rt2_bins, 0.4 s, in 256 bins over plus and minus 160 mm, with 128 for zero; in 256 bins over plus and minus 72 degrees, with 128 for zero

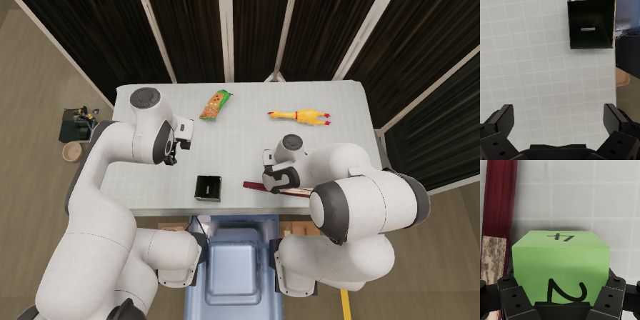R 367 -162 47, -1 -1 -100, 100 7 -1, 60. L 335 246 320, 0 2 -100, -100 3 0, 85. Camera 27 1 1123, 33 2 -94, 7 -100 1

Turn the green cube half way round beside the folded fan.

0 129 128 128 128 128 128 196 128 128 128 128 128 128 0
